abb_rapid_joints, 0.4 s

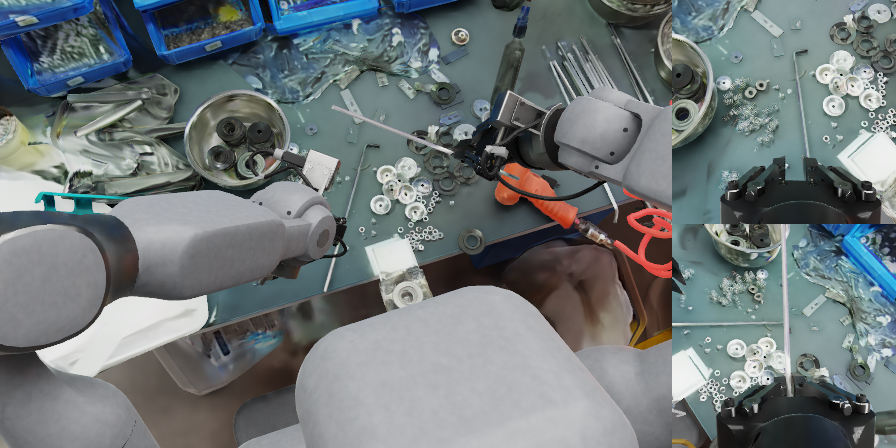R joints -65 -45 14 126 88 -13 -18, 407 -274 151, 42 28 -86, 78 -60 18, 6. L joints 102 86 -73 -118 -164 14 -23, 383 -58 89, 28 -22 -94, -63 -78 0, 18. Camera 59 27 1076, 30 -10 -95, -31 -95 0
T_ROB_R: MoveAbsJ [-65.4,-45.4,14.2,125.9,87.6,-13.4,-17.9], vmax, fine, tool0;
T_ROB_R: g_MoveTo 5.5;
T_ROB_L: MoveAbsJ [102.4,85.8,-73.3,-118.5,-164.0,13.7,-22.8], vmax, fine, tool0;
T_ROB_L: g_MoveTo 17.5;

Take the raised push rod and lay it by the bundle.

T_ROB_R: MoveAbsJ [-52.3,-46.5,-3.9,131.0,97.1,-13.7,-1.2], vmax, fine, tool0;
T_ROB_R: g_MoveTo 0.0;
T_ROB_L: MoveAbsJ [117.8,86.6,-79.0,-116.8,-164.4,4.5,-36.5], vmax, fine, tool0;
T_ROB_L: g_MoveTo 18.6;
